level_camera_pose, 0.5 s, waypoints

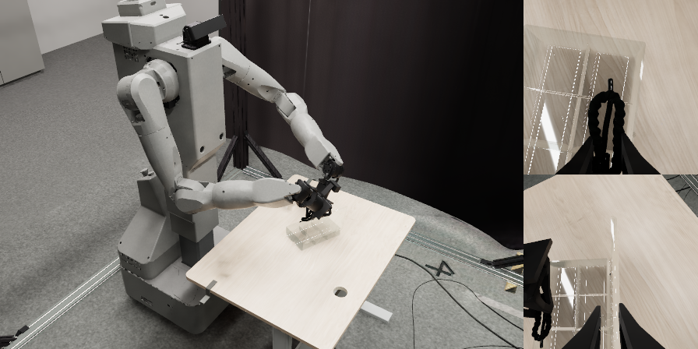R 243 1147 1428, 54 74 40, 50 10 -86, 14. L 194 1249 1532, -41 85 -34, -62 1 78, 21. Camera 1323, 0 56 83, 100 0 0
R561787607554574540550510414014 L548812633459585466438501578021

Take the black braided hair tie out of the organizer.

R559786609558575533550500413000 L553808642457585470444501583000
